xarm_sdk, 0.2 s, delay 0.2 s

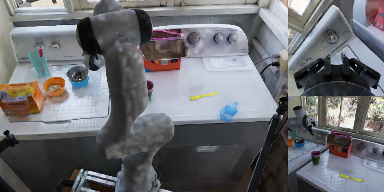R 582 386 179, 55 34 -76, -18 -84 -51, 36. Camera -413 -142 959, 66 18 -73, 25 -97 -1
arm.set_servo_cartesian([581.6, 385.7, 178.8, -146.2, -23.6, -27.0])
arm.set_gripper_position(357)

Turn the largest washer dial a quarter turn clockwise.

arm.set_servo_cartesian([622.4, 379.2, 185.4, -141.4, -30.1, -26.3])
arm.set_gripper_position(356)
